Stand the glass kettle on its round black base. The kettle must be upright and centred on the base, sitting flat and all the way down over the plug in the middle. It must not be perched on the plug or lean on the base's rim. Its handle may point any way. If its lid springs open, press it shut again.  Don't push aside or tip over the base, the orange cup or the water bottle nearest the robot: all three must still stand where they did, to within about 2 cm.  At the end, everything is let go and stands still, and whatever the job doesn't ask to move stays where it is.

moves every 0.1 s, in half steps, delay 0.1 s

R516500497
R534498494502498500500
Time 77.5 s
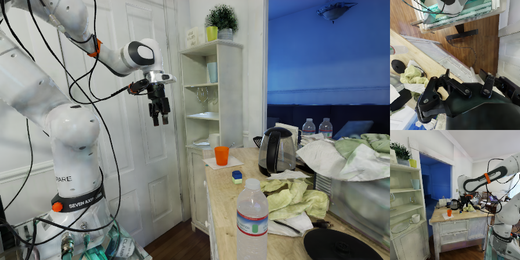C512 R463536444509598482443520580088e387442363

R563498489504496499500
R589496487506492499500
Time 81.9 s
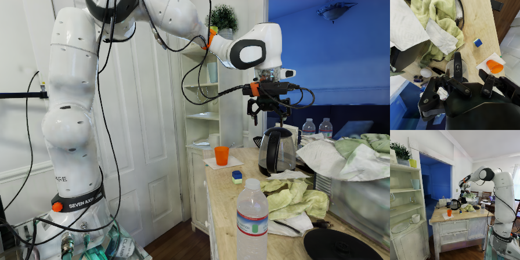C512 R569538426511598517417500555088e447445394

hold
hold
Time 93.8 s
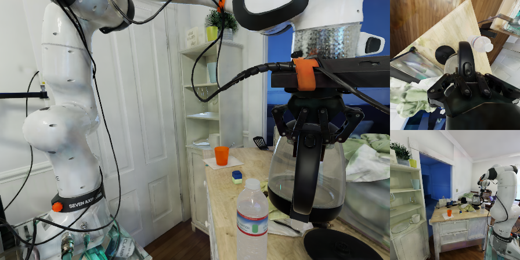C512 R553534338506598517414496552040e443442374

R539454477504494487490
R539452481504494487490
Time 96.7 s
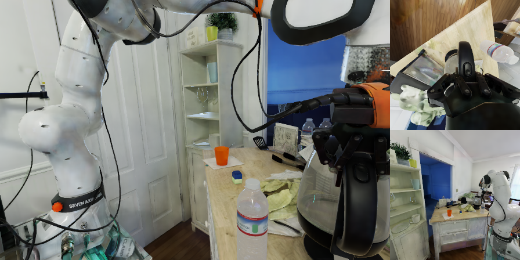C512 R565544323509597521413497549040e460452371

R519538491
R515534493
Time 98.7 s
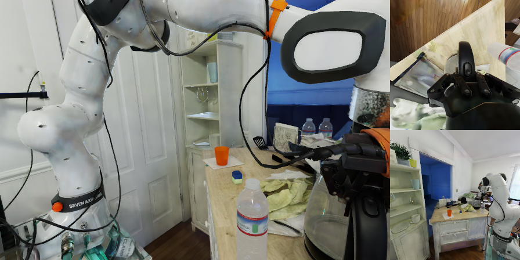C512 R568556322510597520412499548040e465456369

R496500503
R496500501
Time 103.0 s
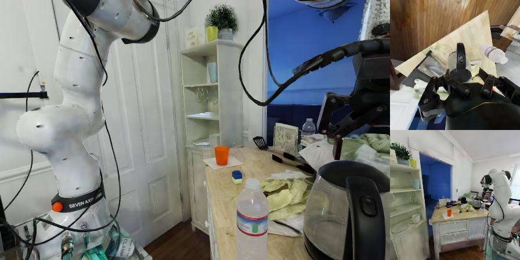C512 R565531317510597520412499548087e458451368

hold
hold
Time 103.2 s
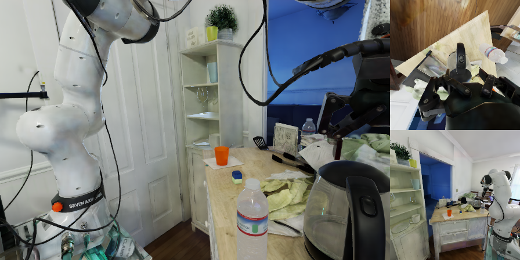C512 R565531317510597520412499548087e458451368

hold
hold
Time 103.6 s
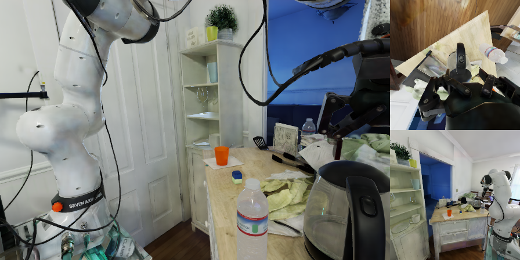C512 R565531317510597520412499548087e458451368

hold
hold
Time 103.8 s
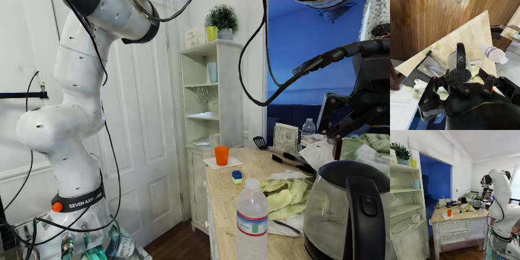C512 R565532317510597520412499548087e458451368

hold
hold
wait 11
done
